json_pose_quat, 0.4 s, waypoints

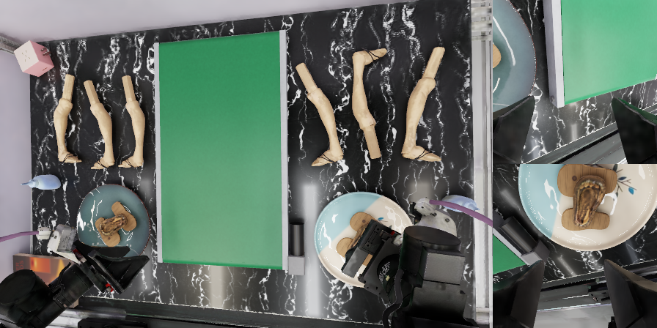R 269 -304 135, 16 6 -99, -45 -88 -12, 67. L 252 182 119, 54 -46 -70, 0 -84 55, 88. Camera 453 -198 705, -1 20 -98, -1 -98 -20
{"right": {"position": [0.269, -0.304, 0.135], "rotation": [0.046, -0.968, 0.236, -0.072], "gripper": 0.067}, "left": {"position": [0.252, 0.182, 0.119], "rotation": [0.275, 0.920, 0.078, 0.269], "gripper": 0.088}}

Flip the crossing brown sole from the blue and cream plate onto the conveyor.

{"right": {"position": [0.277, -0.314, 0.117], "rotation": [0.015, -0.944, 0.329, -0.015], "gripper": 0.066}}
